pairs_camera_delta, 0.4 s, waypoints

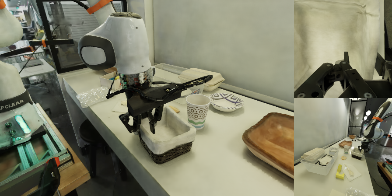R -4 112 542, 13 87 48, -88 32 -34, 44. Camera 407, -5 -89 -45

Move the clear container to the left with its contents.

position x=-7 y=-62 z=-29 rotation rx=+0.1 ry=+0.1 rz=+0.2 grip=-1
